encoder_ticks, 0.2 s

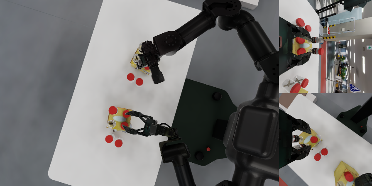R joints -73 -49 80 -101 15 13 86, 468 -196 153, 0 0 -100, 78 63 -1, 57. L joints -11 36 -48 -121 42 15 61, 494 115 163, 95 6 -30, 6 -100 -1, 53. Camera 441 39 1372, 2 -6 -100, -95 -31 0
1220,1495,2958,898,2219,2193,3026,57,1928,2455,1501,667,2529,2221,2747,53

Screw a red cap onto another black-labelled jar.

1217,1495,2962,897,2215,2195,3022,56,1975,2587,1547,615,2572,2183,2615,54
